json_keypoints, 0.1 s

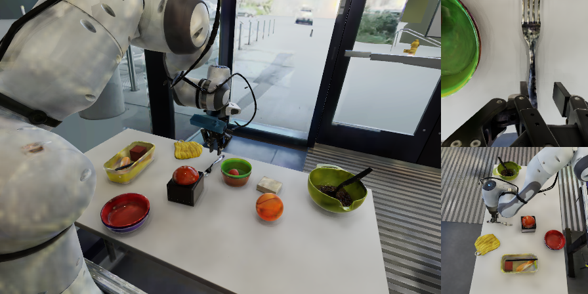R 694 25 66, 1 1 -100, 12 99 1, 34. Camera -116 -325 599, 80 32 -50, 39 -92 3
{"arm": {"points": [693.7, 23.1, 185.6, 691.1, -2.2, 65.3, 697.7, 51.5, 66.0]}}

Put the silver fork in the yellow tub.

{"arm": {"points": [700.1, 26.4, 180.0, 697.6, -0.6, 60.0, 701.2, 52.9, 59.9]}}
